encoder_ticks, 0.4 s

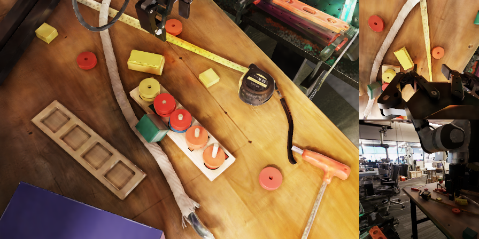R joints -6 2 -6 -142 1 142 -106, 461 -96 59, -1 0 -100, -100 -5 1, 59. Camera 780 204 537, -34 -30 -89, -67 75 1
1983,2068,1979,437,2055,3665,847,59

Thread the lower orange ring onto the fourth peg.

1968,2038,1964,402,2053,3679,811,59
